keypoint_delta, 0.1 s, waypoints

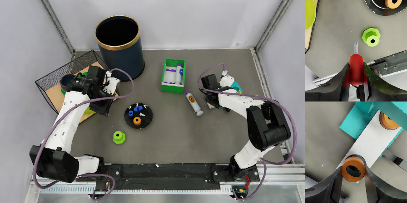R 288 914 511, 38 76 53, 79 3 -61, 38. L -231 777 381, 11 96 24, 91 1 -42, 22. Camera 965, -3 87 48, 100 3 0

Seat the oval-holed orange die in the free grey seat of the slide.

R499507501533502474472499519 L500500500481500510520500491
